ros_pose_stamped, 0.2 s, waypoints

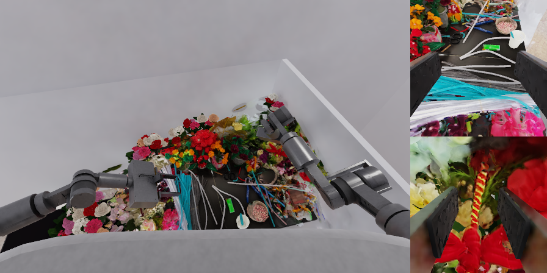R 676 -385 178, 35 -50 -79, -53 -80 28, 35. L 414 133 255, 21 -77 -61, -97 -26 0, 68. Base. Camera 63 3 970, 64 1 -77, -1 -100 -2
right_pose: {position: {x: 0.6756, y: -0.3854, z: 0.1778}, orientation: {x: 0.918, y: -0.229, z: 0.243, w: 0.214}}
right_gripper: {position: 0.0346}
left_pose: {position: {x: 0.4139, y: 0.1331, z: 0.2547}, orientation: {x: 0.711, y: -0.545, z: 0.353, w: 0.268}}
left_gripper: {position: 0.0682}
base: {forward: 0.0000, left: 0.0000, turn_left: 0.000}

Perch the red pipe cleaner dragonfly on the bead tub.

right_pose: {position: {x: 0.6796, y: -0.3904, z: 0.1704}, orientation: {x: 0.918, y: -0.230, z: 0.243, w: 0.214}}
right_gripper: {position: 0.0341}
left_pose: {position: {x: 0.4139, y: 0.1332, z: 0.2548}, orientation: {x: 0.712, y: -0.544, z: 0.353, w: 0.268}}
base: {forward: 0.0000, left: -0.0001, turn_left: 0.000}
